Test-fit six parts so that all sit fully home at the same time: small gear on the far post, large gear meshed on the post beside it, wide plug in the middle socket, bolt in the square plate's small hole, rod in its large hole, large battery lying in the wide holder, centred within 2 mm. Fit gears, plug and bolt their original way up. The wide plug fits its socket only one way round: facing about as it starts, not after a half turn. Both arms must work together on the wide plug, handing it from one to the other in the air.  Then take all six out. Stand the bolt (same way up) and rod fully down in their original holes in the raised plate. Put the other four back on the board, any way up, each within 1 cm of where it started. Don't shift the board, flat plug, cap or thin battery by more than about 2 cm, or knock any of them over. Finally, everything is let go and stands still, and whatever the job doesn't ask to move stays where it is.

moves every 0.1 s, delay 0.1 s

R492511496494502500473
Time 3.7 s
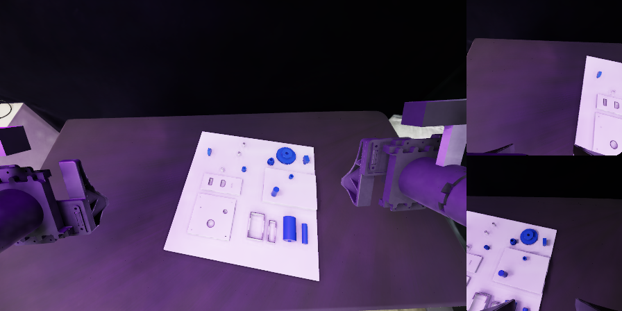C558 R560583287495569573600500507074 L436583277495568573600500508074

R485521493489503501473
R478535488482506501486
R475549483475508501507
R476559478469510500500
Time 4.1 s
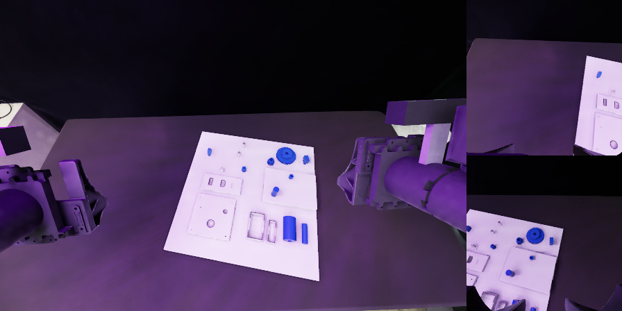C558 R554585288493571570600503507048 L436583277495568573600500508074

R479560474467512500500
R480557473468513499500
R480554472469513499500
R480551472470512498500
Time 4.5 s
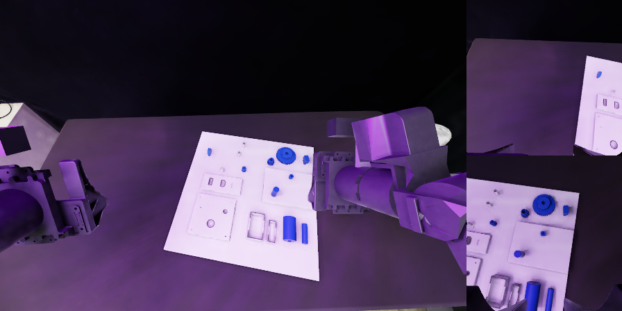C558 R544601284495587549600506500045 L436583277495568573600500508074

R481549473470511498500
R486546474474509497500
R489542475477507496500
R494529477483505496500
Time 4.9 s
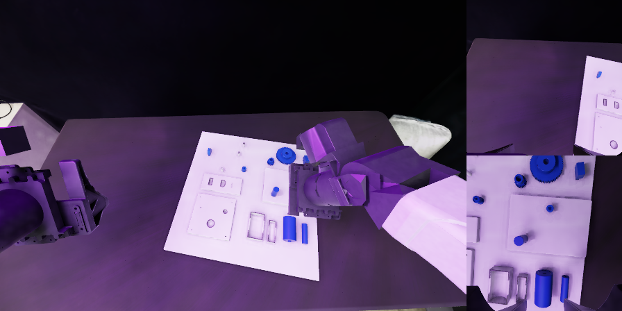C558 R538615280498596528599504491045 L436583277495568573600500508074

R498519481487504497500
R501511484490503497500
R502509485491502498500
R502509486491501498500
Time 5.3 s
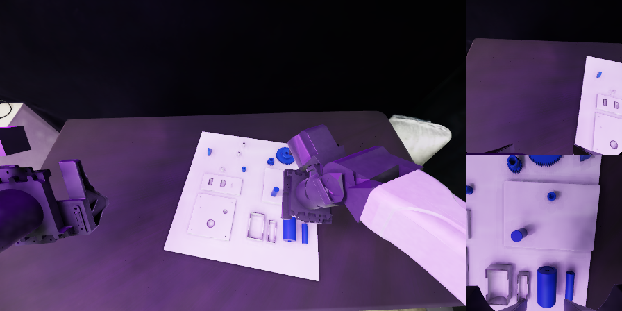C558 R536618279500597523599503488045 L436583277495568573600500508074

R502509486491501498500
R502508488493501498500
R501505491495501499500
R500502495
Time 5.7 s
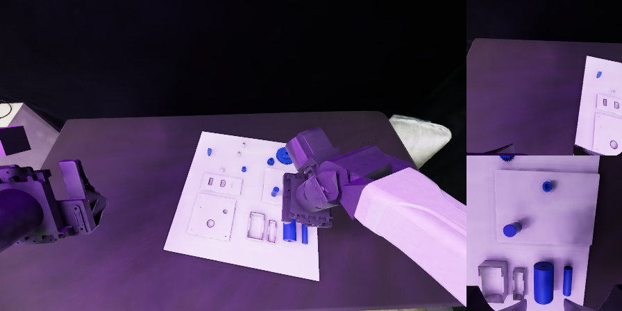C558 R537620276502599517599500486045 L436583277495568573600500508074

R500502497
R499502499
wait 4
R500510502
R499517503
R499522504501501501500
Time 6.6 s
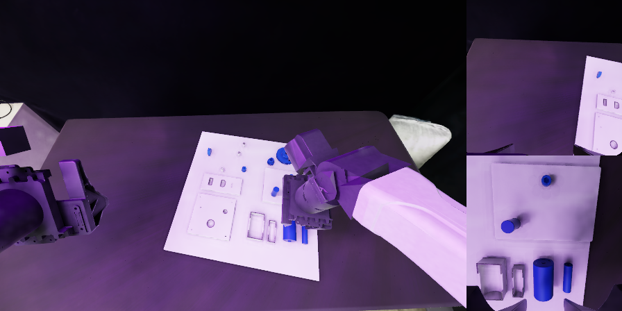C558 R537621275502599515599500486045 L436583277495568573600500508074

R499519505
R498516506503501502500
R498514508503501502500
R498515508503501502500
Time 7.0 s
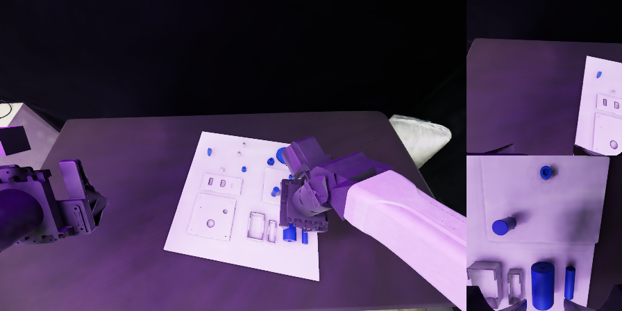C558 R537625275502599513599500486045 L436583277495568573600500508074

R499515506
R500514505501501501500
R500513504500500500500
R501513503
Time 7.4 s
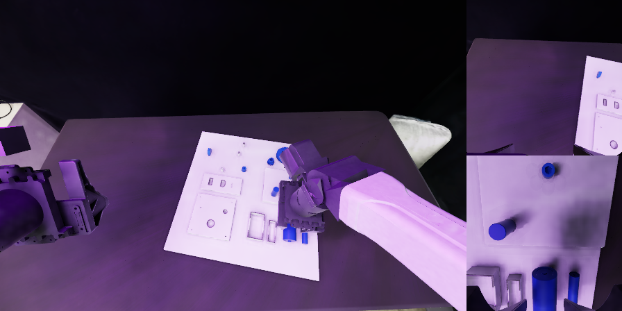C558 R536629275502599512599500486045 L436583277495568573600500508074

R501511503500500500500
R501507504
R501506504
R501505505
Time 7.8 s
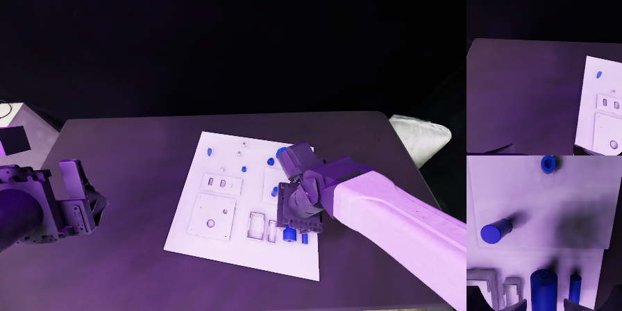C558 R536631274503599510599499486045 L436583277495568573600500508074

R501504505
R500504505
R500503503
R500503502
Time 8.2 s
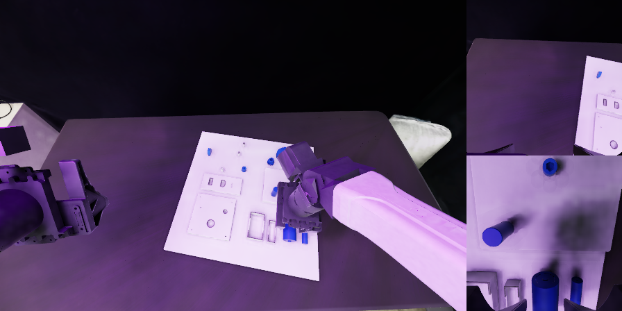C558 R536631275502599511599500486045 L436583277495568573600500508074

R501502500
hold
hold
hold
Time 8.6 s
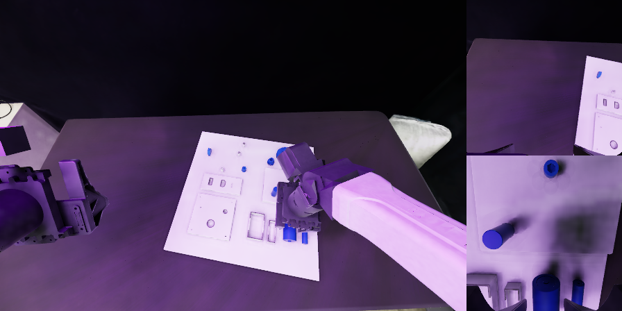C558 R536632275502599512599500486045 L436583277495568573600500508074

hold
R501500500500500500460
R501500500500500500460
R500500500500500500468
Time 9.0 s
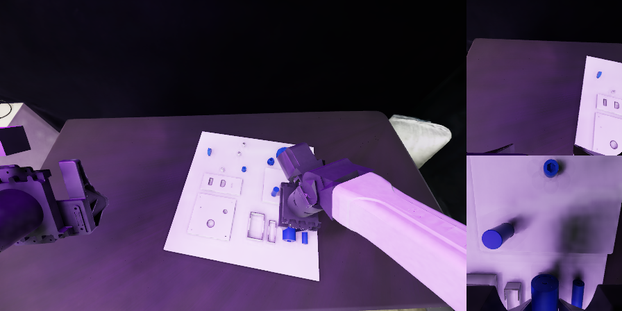C558 R536632275502599512599500486031 L436583277495568573600500508074

R501500500500500500471
R501499500500500500471
R501500500500500500471
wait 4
R500492502503500501490
R499485504505500502490
R496478505507500503490
R493470507509500504490
R479461508507500506490
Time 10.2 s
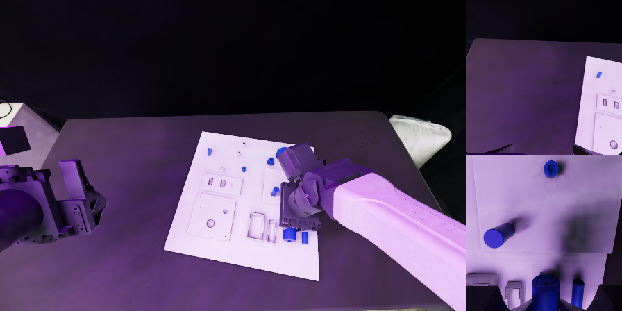C558 R536631276501599513599501486030 L436583277495568573600500508074

R466455508505500508490
R456462507497501507490
R453472503491502506490
R460488495485503503490
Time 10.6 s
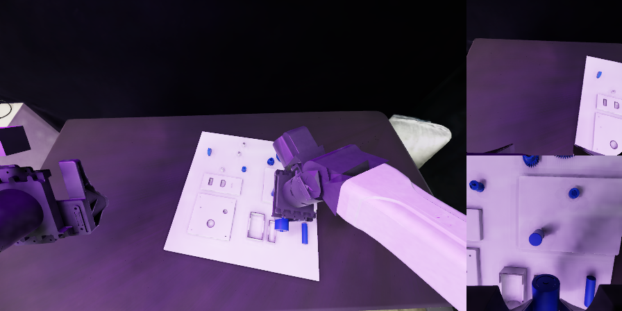C558 R527621281494598519599508488030 L436583277495568573600500508074

R478498487485504500490
R485499483485504499490
R485496486488504499490
R481495491490503499490
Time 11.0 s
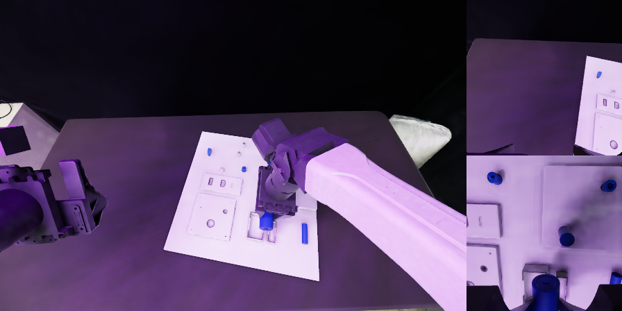C558 R520622281493599507599508485030 L436583277495568573600500508074

R482495492492502499490
R487497491493502499490
R492498491494502498490
R494500492494502498490
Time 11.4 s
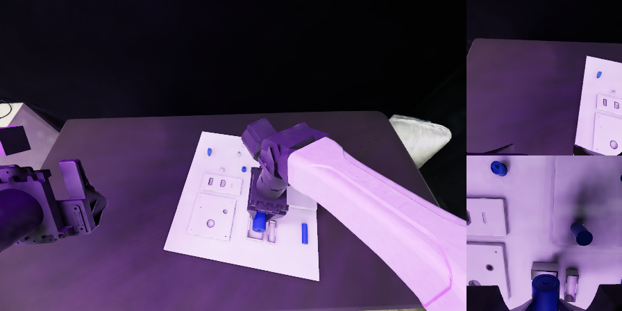C558 R516624280494600501599506484030 L436583277495568573600500508074

R493500493495502498490
R491501494496502498490
R491498495497502499490
R492495496498502499490
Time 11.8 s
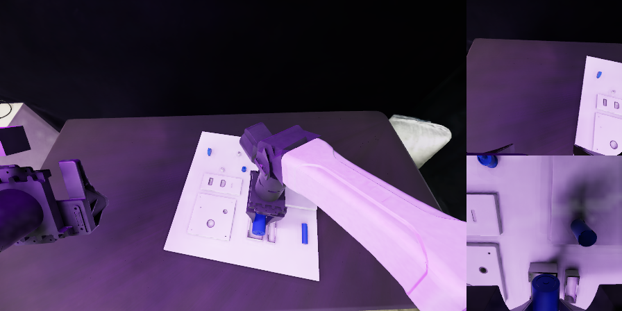C558 R516626278495600497599504484030 L436583277495568573600500508074

R493493497
R494493498
R494493498
R494493498
